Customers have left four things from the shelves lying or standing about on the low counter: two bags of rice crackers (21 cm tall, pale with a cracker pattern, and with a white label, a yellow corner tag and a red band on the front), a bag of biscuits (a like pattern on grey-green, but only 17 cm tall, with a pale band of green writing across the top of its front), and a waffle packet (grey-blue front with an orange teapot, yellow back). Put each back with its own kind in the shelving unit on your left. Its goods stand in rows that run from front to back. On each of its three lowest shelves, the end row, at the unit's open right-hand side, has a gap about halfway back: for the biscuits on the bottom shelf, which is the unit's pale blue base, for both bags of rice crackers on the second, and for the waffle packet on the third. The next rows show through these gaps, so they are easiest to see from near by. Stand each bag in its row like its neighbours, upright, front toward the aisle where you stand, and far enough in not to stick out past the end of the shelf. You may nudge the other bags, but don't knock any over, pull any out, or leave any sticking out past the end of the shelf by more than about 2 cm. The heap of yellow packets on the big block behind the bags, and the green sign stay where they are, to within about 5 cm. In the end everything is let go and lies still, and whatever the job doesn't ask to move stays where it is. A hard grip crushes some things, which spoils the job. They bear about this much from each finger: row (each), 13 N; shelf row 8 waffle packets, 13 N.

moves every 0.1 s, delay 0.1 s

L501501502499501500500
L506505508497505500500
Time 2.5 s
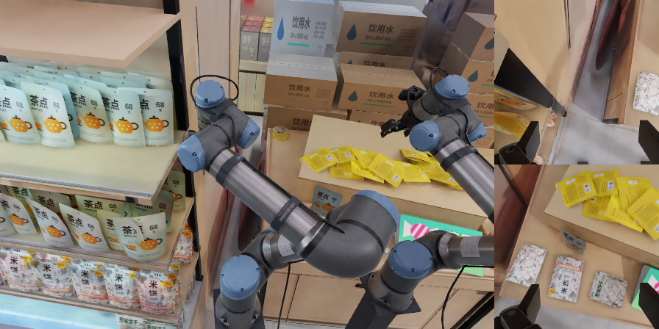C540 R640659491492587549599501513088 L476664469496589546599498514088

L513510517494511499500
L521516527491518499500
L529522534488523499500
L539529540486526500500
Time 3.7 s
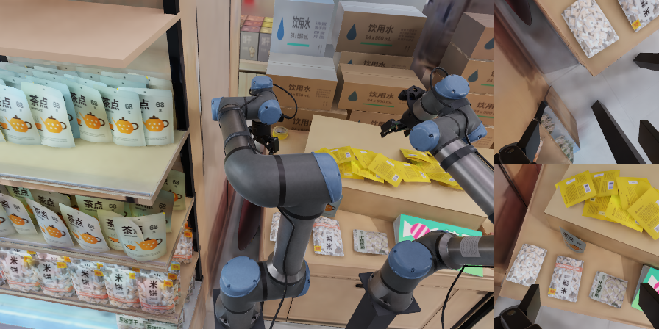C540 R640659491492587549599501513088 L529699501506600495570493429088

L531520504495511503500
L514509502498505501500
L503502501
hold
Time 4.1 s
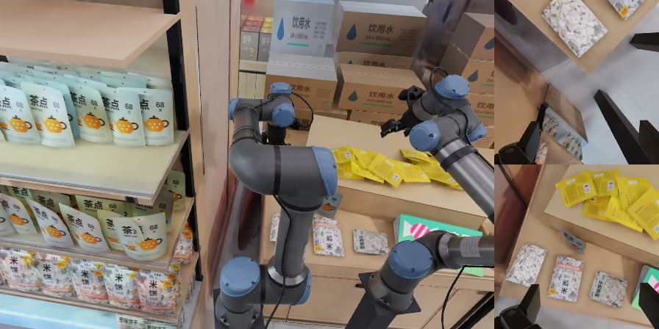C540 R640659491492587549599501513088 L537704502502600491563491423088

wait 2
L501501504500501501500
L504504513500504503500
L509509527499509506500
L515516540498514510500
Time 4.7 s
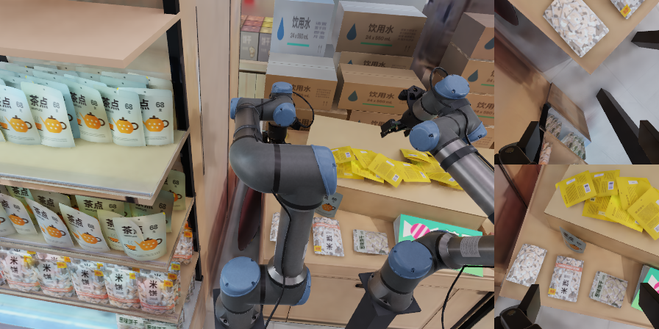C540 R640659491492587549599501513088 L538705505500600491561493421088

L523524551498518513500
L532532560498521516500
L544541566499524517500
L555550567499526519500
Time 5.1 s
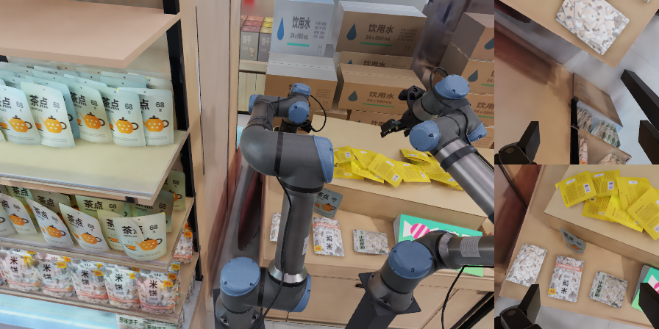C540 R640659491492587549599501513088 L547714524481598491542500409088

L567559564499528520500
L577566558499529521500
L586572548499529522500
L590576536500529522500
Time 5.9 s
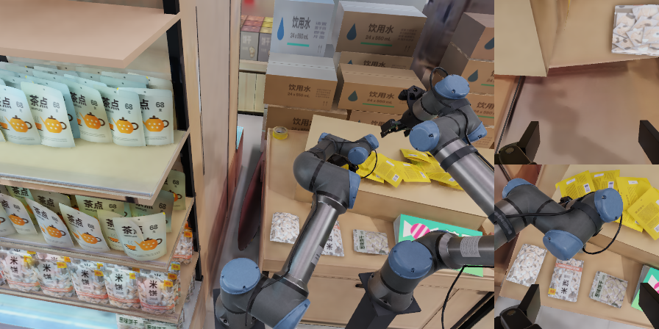C540 R640659491492587549599501513088 L605762555438575523471505404088

L558553488502517513500
L542540488502512510500
L526525491501508506500
L511512496500503503500
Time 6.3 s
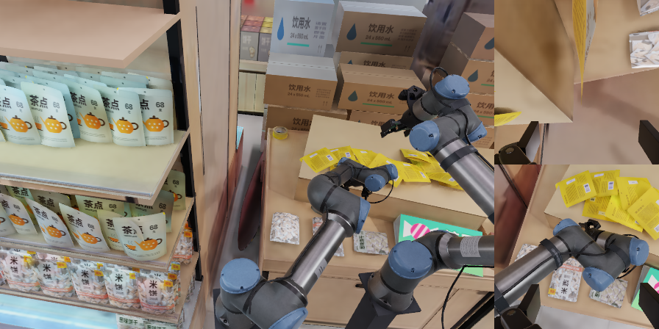C540 R640659491492587549599501513088 L625780551433564538452502412088

L503504498
L500502499
L499502499
hold
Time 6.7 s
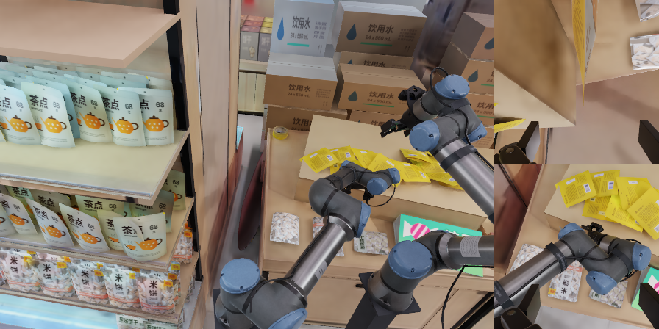C540 R640659491492587549599501513088 L627782550433563539450501413088

hold
hold
hold
L501505502500499500460
L501511503500497500460
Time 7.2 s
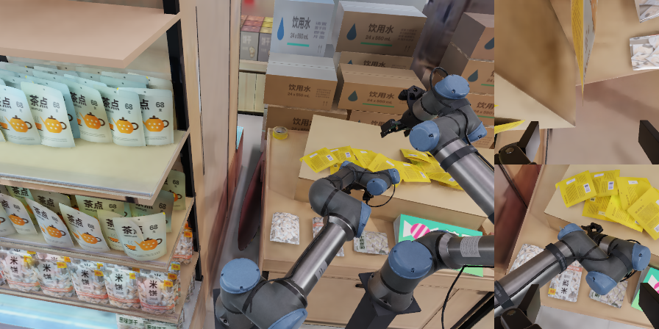C540 R640659491492587549599501513088 L626782550433563539451501413087

L500517503500496500460
L498519502500496500471
L499518501500498500487
L499517500500499500494
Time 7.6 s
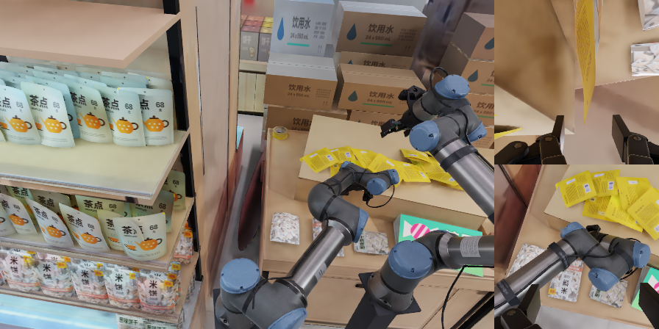C540 R640659491492587549599501513088 L627786551431563536454501411043

L499516499
L499514500
L499513500
L499512500
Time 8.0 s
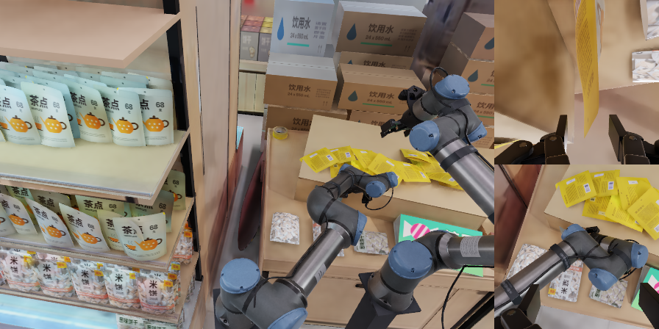C540 R640659491492587549599501513088 L627791551431563536455502411040

L499511499
L499510499
L498509499
L498510499
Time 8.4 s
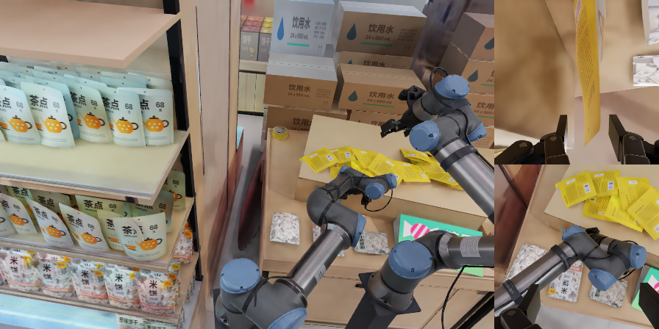C540 R640659491492587549599501513088 L627793551431563536455502411040

L499509500
L499508500
L499508500
L498507499
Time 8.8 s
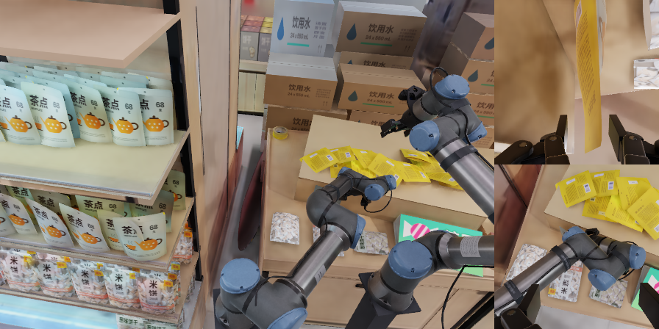C540 R640659491492587549599501513088 L627795551431563536455502411040

L498507499
L498506499
L499503501
L499504501
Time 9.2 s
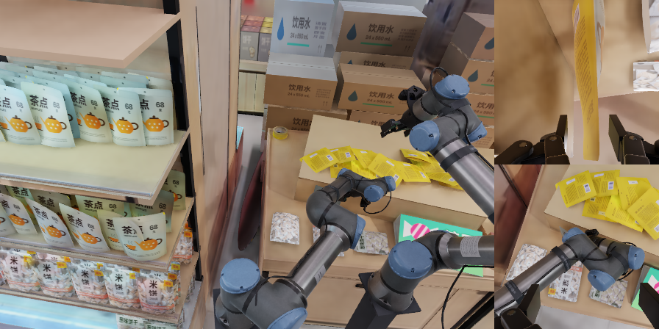C540 R640659491492587549599501513088 L627797551431563536455502411040

L499506500
L499506499
L499506499
L499506499
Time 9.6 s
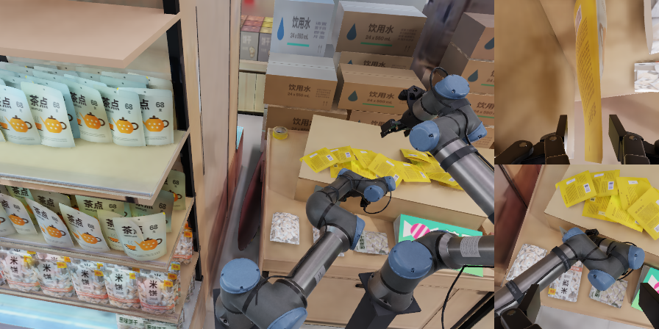C540 R640659491492587549599501513088 L627797551431563536455502411040

L499507499
L499506499
L499506499
L499505499
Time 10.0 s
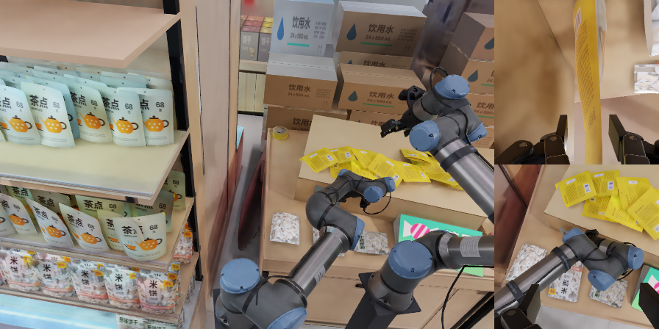C540 R640659491492587549599501513088 L627798551431563536455502411040

L499505499
L499504499
L499503500
L499503499
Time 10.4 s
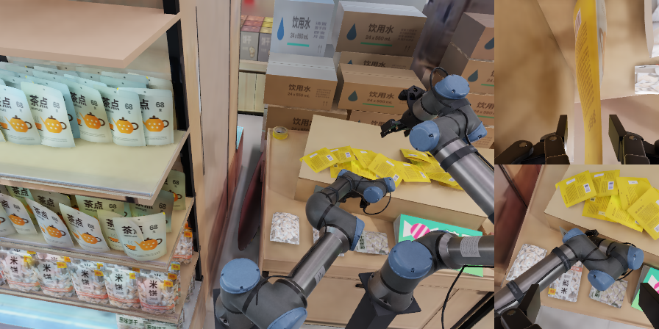C540 R640659491492587549599501513088 L627799551431563536455502411040

L499503499
hold
hold
hold
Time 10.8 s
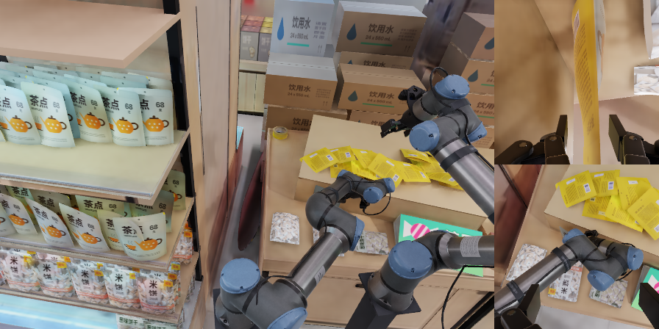C540 R640659491492587549599501513088 L627799551431563536455501411040

L500501500
L501502500
L501502500
hold
L500501500500500500466
L500501500500500500466
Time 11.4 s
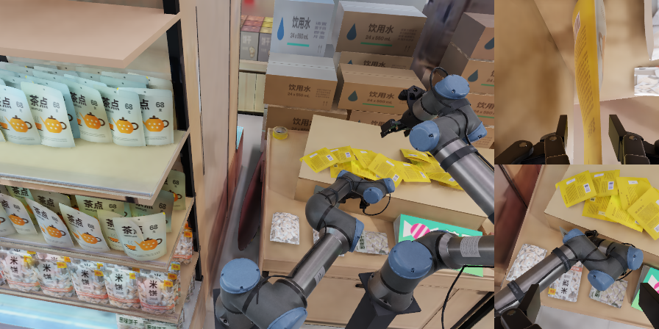C540 R640659491492587549599501513088 L627800551431563536455501411039

L500501500500500500469
L500500500500500500485
hold
hold
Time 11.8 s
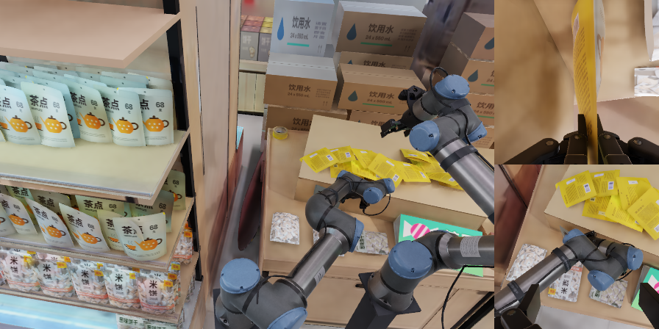C540 R640659491492587549599501513088 L627800551431563536455501411007

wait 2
L500485500
L500470500
L501471500
L502484501
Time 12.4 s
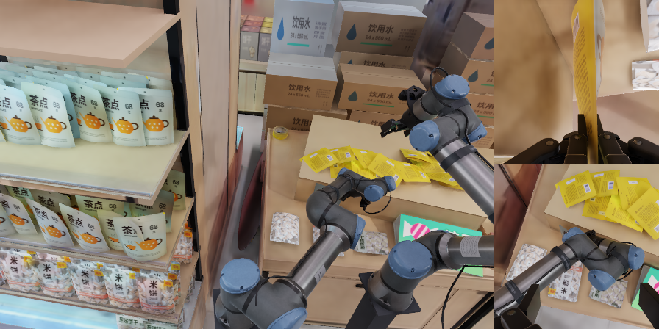C540 R640659491492587549599501513088 L627795551431563536455501411007

L501497500
L501498500
hold
L501497501
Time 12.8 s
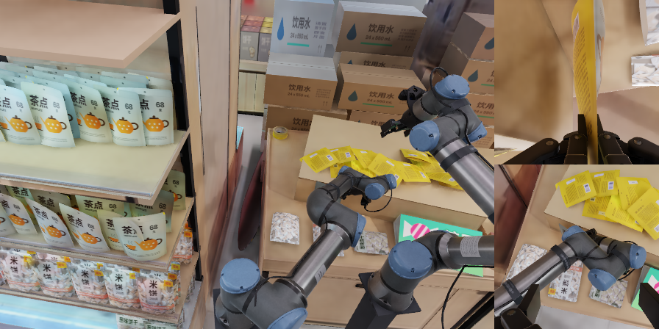C540 R640659491492587549599501513088 L627793551431563536455501411007

L501498501
L501498501
hold
hold
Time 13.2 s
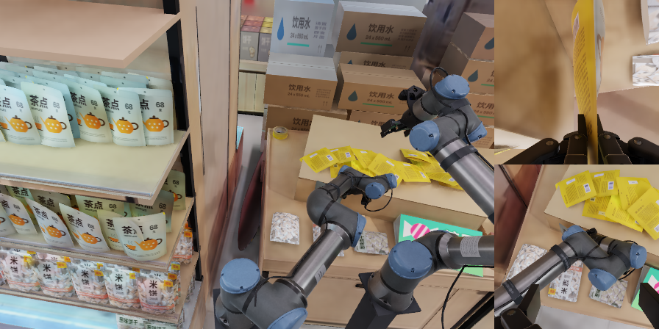C540 R640659491492587549599501513088 L627793551431563536455502411007

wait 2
L497497500499500501500
L489486501497499501500
L477470501494497502500
L463452501491495502500
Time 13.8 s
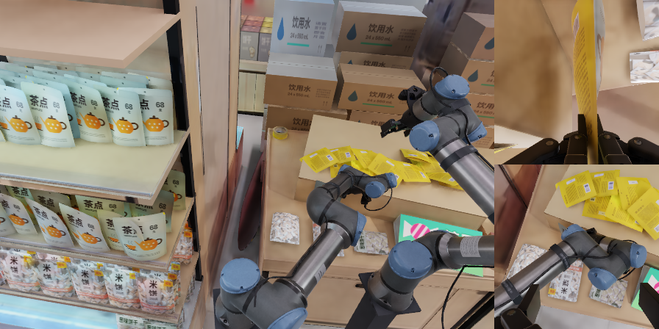C540 R640659491492587549599501513088 L624789551430563533456497410007

L451439497489494502500
L439427490487493502500
L428419480485492503500
L420414468484491503500
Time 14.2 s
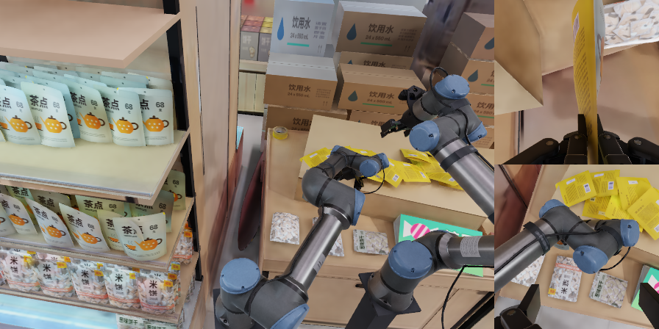C540 R640659491492587549599501513088 L606768549426565519462484409007

L414413455483491502500
L411414442483490501500
L412419430483490501500
L416426422483490500500
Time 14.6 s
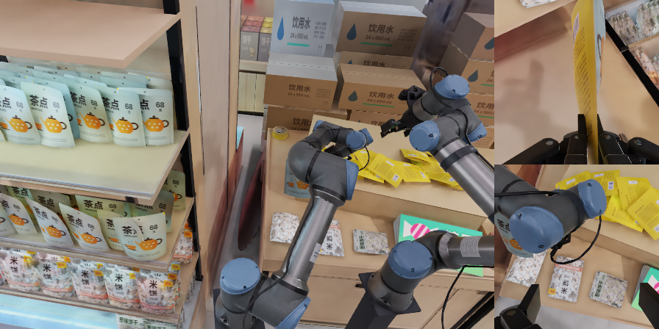C540 R640659491492587549599501513088 L571733528423564493476460412007

L423435417484490500500
L432445417486491499500
L443456421488492499500
L454466432490493499500
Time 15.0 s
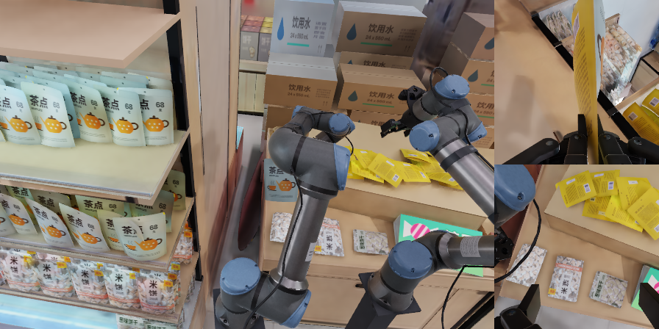C540 R640659491492587549599501513088 L547714502425561474484445418007

L467476448492494499500
L480486468495497500500
L491494486
L497499496
